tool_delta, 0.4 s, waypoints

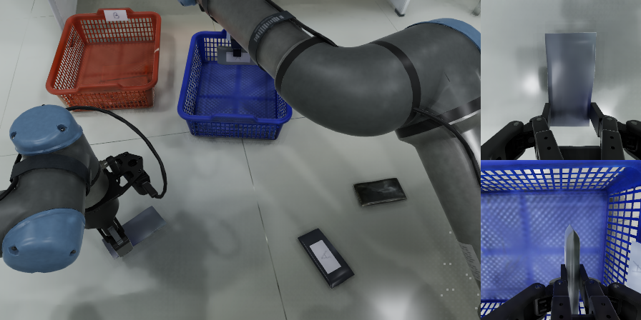R 2 600 812, 0 100 0, 5 0 100, 14. L -222 643 284, 5 100 -3, 65 -5 -76, 49. Camera 703, 1 80 60, 100 -2 0

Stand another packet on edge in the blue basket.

R501500526500500500486 L519493481492504491460
